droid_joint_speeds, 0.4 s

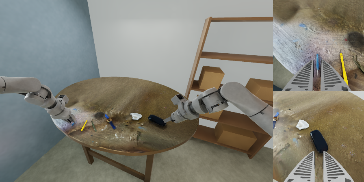R joints -47 -54 -20 -120 92 -74 -33, 412 -176 97, 50 27 -82, 48 -88 0, 25. L joints -31 69 129 -79 -108 39 7, 459 478 28, 39 0 -92, 1 -100 1, 23. Base. Camera -110 25 609, 87 0 -50, 1 -100 1

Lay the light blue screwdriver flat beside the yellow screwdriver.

[0.00, 0.00, 0.00, 0.00, 0.00, 0.00, 0.00, 0.79, -0.32, -0.18, 0.06, 0.49, 0.59, 0.55, -0.84, 0.79, 0.000, 0.000, 0.000]
